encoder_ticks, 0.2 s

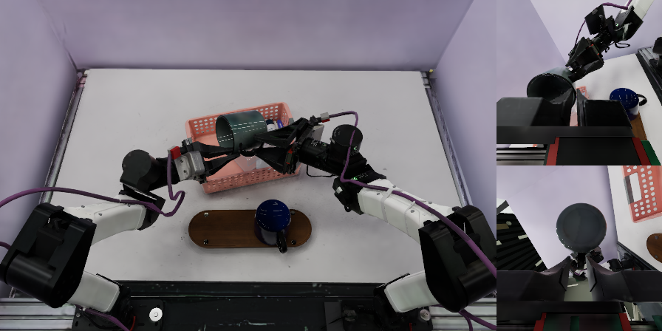R joints 24 82 41 36 -38 107, 304 -17 264, 46 89 -6, -33 10 -94, 35. L joints -24 83 31 70 51 11, 291 38 246, 24 -95 18, -87 -30 -40, 6. Camera -167 0 952, 52 1 -86, 0 -100 -1
2325,2986,2518,2458,1618,3262,35,1779,2997,2396,2842,2625,2168,6

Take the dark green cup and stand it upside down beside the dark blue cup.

2334,3000,2519,2481,1625,3269,36,1779,2997,2396,2842,2625,2168,0
